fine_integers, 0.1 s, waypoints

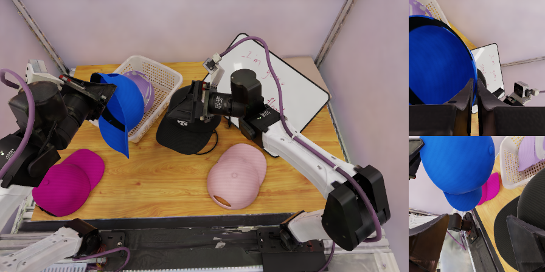R 297 16 298, 30 94 -16, 57 -31 -76, 85. L 311 176 389, 96 -12 -25, 13 -59 80, 2. Camera -84 -48 847, 49 0 -87, -3 -100 -1
29655,1612,29830,-17585,-3367,-7287,8455,31150,17571,38861,18912,8503,13775,233

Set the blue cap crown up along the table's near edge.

29440,2713,34412,-14973,-4961,-6861,8458,29104,17333,39753,17840,8750,13299,0
